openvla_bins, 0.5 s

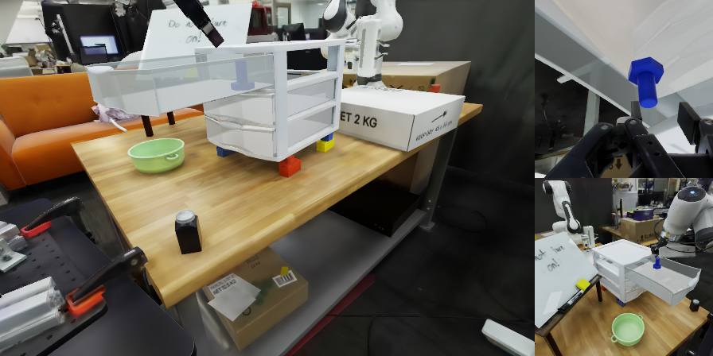R -98 -267 509, 60 66 46, -16 -46 87, 37. Camera 315, -5 -89 -46

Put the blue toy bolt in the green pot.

143 143 138 128 128 128 115
